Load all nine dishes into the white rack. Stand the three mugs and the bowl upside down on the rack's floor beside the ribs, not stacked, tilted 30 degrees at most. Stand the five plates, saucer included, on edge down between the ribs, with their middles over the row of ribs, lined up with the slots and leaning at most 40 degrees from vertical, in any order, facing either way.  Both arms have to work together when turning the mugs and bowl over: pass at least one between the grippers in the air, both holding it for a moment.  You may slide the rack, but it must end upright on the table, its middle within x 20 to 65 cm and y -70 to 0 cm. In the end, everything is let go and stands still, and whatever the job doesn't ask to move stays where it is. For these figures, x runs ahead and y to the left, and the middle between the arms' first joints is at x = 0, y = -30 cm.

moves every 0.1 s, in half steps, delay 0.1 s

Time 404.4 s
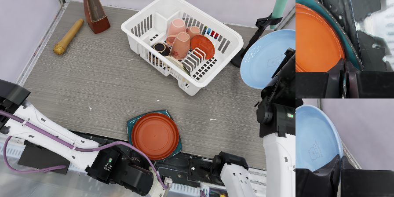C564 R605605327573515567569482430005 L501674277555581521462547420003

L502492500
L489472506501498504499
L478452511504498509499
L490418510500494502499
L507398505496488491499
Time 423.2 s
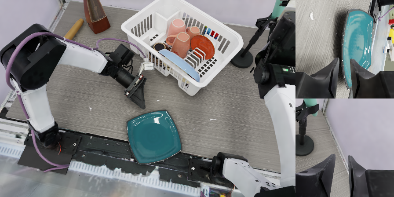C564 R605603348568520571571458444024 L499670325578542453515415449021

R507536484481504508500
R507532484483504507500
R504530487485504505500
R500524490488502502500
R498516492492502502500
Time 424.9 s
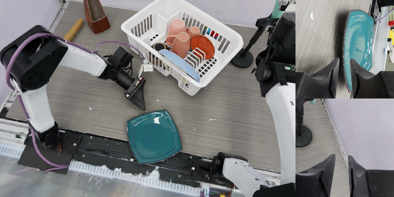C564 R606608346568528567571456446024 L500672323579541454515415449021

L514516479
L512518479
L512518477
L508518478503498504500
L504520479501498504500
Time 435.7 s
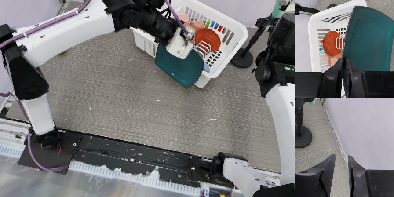C564 R606608346569527568571456445024 L531616353580559494449564443006

L443586448449498532495
L444586456449496532496
L445586458452496534496
L451576457455496529496
L456572454459498529496
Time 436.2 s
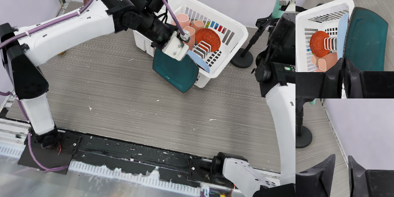C564 R606608346569527568571456445024 L528621353578562491447558438005

L460570453459498529496
L462560454460498526496
L464556454462498526496
L462556454462498526496
L465554458464498525496
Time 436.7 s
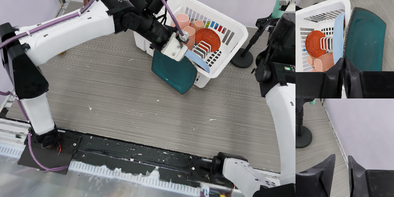C564 R606608346569527568571456445024 L527623352577563489446555437005

L466552464468498525496
L470548471476498521496
L476542480481500518496
L479534486489500514496
L484526491492500512497
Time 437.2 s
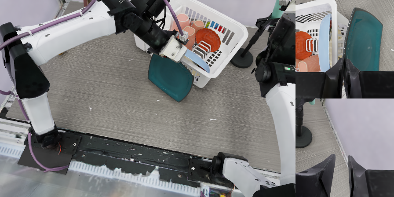C564 R606608346569527568571456445024 L524627348573566481443542430005

L488516492496500509497
L493508495
L496502499
hold
L502496502
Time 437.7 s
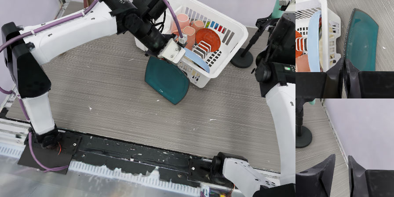C564 R606608346569527568571456445024 L522630347570569479441538428004

L503496504
L503496504
L503496504
L503496504
L503496504
L503496504
L503496504
L505500505504500497497
L507504507505500495497
L507510507505500495497
L505516505
L498516498502500500497
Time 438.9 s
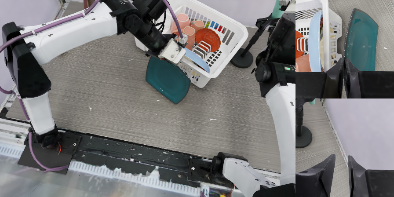C564 R606608346569527568571456445024 L523630347570568479442539429004

L493510493
L490502490
L487500488
L483502485
L478504484
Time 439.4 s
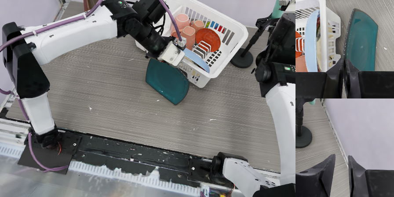C564 R606608346569527568571456445024 L523632347571568479442539429004

L481504485
L483504487
L486504489
L486504489
L486504489
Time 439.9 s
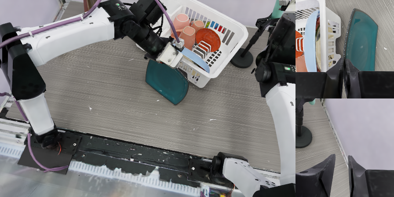C564 R606608346569527568571456445024 L522632347572567480442541429004

L486504489
L488504490
L491504494
L495504495
L495504497
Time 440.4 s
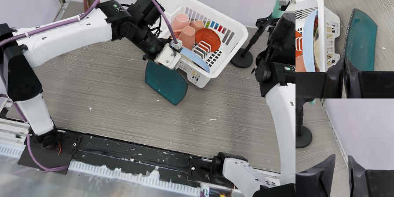C564 R606608346569527568571456445024 L521632346572567480442541429004

L495504497
L495504497
L496504499
L496504499
L498504500
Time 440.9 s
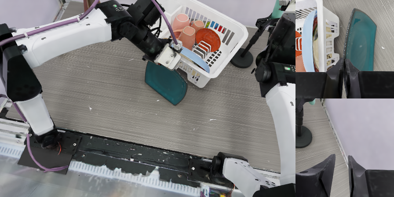C564 R606608346569527568571456445024 L521632345571567480442541429004

L498504500
L498504500
L498504500
L498504500
L498504500
L498504500
L498504500
L498504500
L500504498492504500514
L499502494487506496508
L497504496484508493507
L504500499482510489500
L505502503481510487500
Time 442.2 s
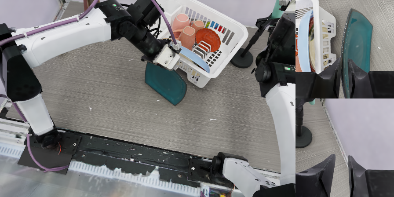C564 R606608346569527568571456445024 L519632344571567477441537428012

L507504505481510487500
L510508510485510487500
L511512512487508488500
L513512512490508490500
L514512507492508491500
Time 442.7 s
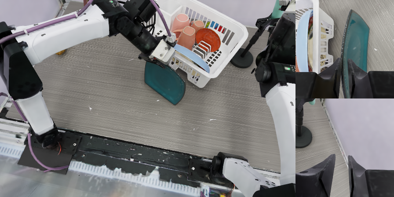C564 R606608346569527568571456445024 L518632345572563472442533426012

L515510505495508493500
L515510505496508493500
L515508505496508493500
L515508505496508493500
L513508506498506492500
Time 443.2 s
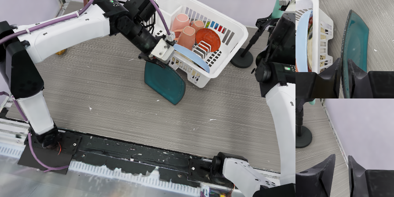C564 R606608346569527568571456445024 L518633345573562469441533426012

L509504504499504494500
L507498503
L504496501
L502498502
hold
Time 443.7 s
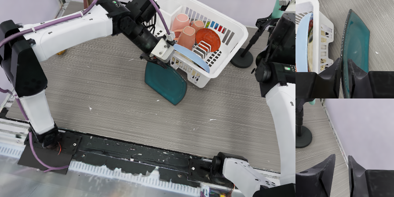C564 R606608346569527568571456445024 L520633346573560467440533427012

hold
hold
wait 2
L493510495501500506500
L490518492504500511500
L489520488504500511500
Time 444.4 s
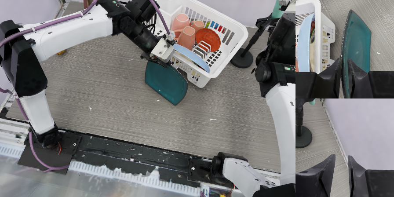C564 R606608346569527568571456445024 L520633346574559468441534427012

L489522486505500513500
L487522488503498514500
L487522488503498514500
L487520488502498512500
L487520488500498512500
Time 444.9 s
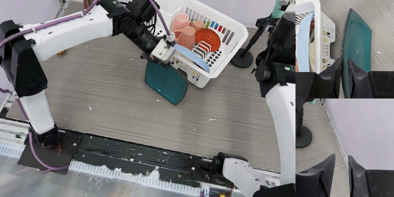C564 R606608346569527568571456445024 L520633346573560468440535428012

L487518488500498512500
L489514488502498510500
L490514490502500510500
L490510492500500508500
L493498497
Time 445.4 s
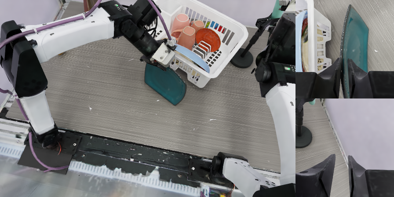C564 R606608346569527568571456445024 L519636345571563468439532428012

L498492502
L501490504
L503488504
L505488505
L505488505503500495500
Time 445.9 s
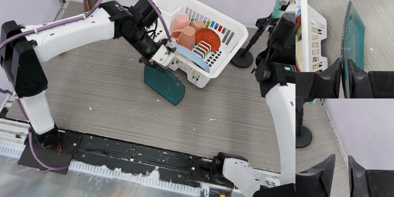C564 R606608346569527568571456445024 L518637344569565468438530427012

L505488505
L505488505
L505488505
L505488505
L505490503
L502494502
L502496502
hold
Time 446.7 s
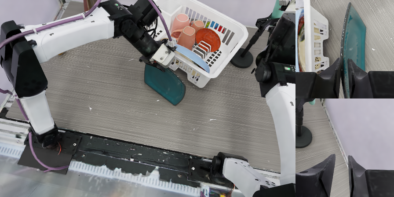C564 R606608346569527568571456445024 L518636345570565469438531428012

hold
hold
hold
hold
hold
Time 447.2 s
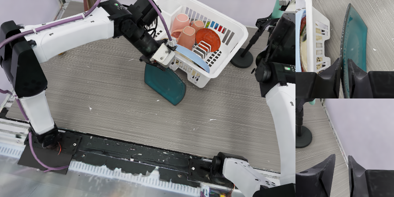C564 R606608346569527568571456445024 L518636345570564469439532428012

hold
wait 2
L498502498498500500488
L498502498498500500489
L498504498498500500494
L497504496
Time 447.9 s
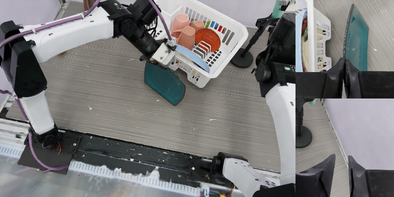C564 R606608346569527568571456445024 L519635345570564469439533428004

L499504496
L499504496
L497504496
L497504496
L497504496
L499504496
L490480490
L480456483496502501497
L476426480499502496497
L478396484504502489497
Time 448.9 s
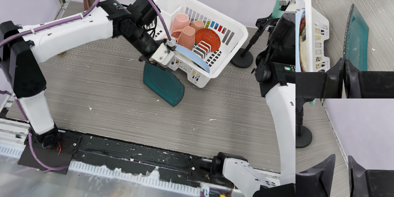C564 R606608346569527568571456445024 L517635344569565468438530427004

L488368490514502477497
L495344497522502465497
L494336499525504460497
L492338500524504458497
L491344498524506457497
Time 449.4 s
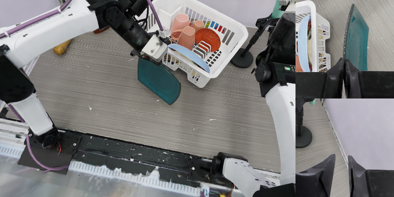C564 R606608346569527568571456445024 L511619341573562471440536428004

L493350495526508454497
L490348492527510452497
L492340491531510449497
L493332495535512442497
L496324501541512439497
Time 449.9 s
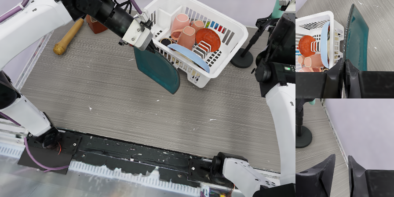C564 R606608346569527568571456445024 L506603339581553476446550432004

L505320515546514434497
L514320530552514431497
L533340553550514435497
L548360570551512439497
L563388579547510448497
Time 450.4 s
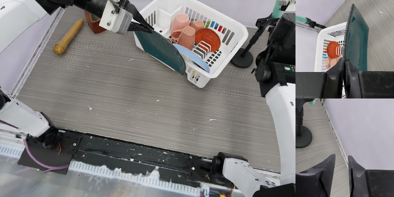C564 R606608346569527568571456445024 L505586343591537480459569440004

L576418587541510457497
L582446588534508467497
L580460586533506471497
L576468577531504473497
L573470569532502475497
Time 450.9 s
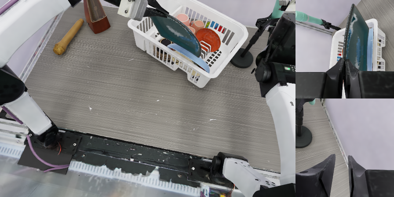C564 R606608346569527568571456445024 L516590357593532480462573443004

L571476559530500478497
L572484557529498482497
L573494551526496487497
L578502546525496491497
L579516539522494498497
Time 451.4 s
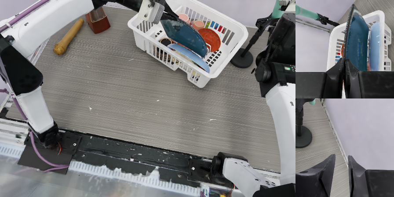C564 R606608346569527568571456445024 L524600363592534481461572443004

L579518538520492500497
L576520532517492503497
L575522528515492505497
L568518525513494506497
L562516523513494504497
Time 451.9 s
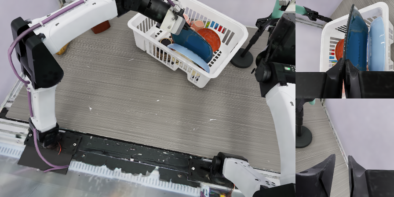C564 R606608346569527568571456445024 L536613367588544483455569443004

L554504518512496500497
L550496515514498497497
L539482513513498493497
L531474512513500491497
L525466511512498489497
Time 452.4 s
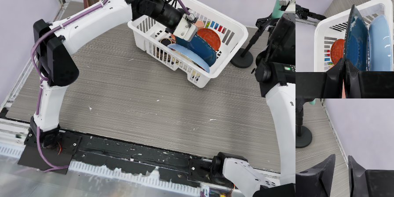C564 R606608346569527568571456445024 L542619368586548484452566443004

L523462512512500489497
L523462512512500487497
L522462510512500487497
L520462510512498487497
L518462511512500487497
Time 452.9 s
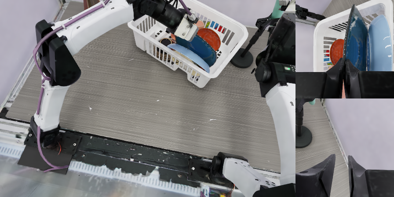C564 R606608346569527568571456445024 L542619368586549484452566443004

L516466511512498487497
L513474512510498490497
L506486511507498495497
L501494506
hold
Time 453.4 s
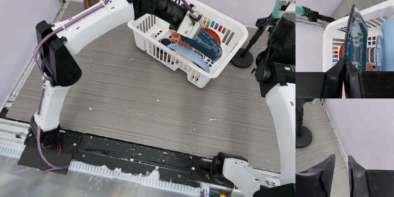C564 R606608346569527568571456445024 L544614369588545487455571446004

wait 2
L500502502494496499497
L503504504490492500497
L505504507489492498497
L506504509491492498497
L507514507495496497497
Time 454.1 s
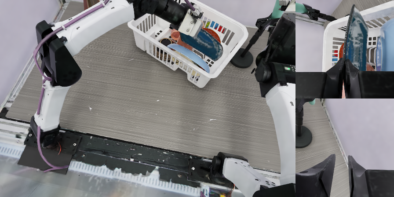C564 R606608346569527568571456445024 L545614370589544488458570443004

L507524507
L505538505500500498497
L500552502
L498556500
L495542497
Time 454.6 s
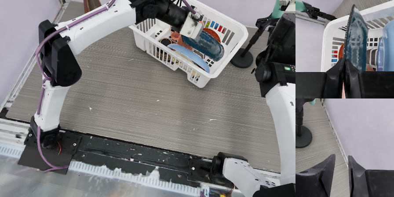C564 R606608346569527568571456445024 L546621371589544488458570441004

L495524497
L491526496
L488526492
L486520491
L483518487500500500497
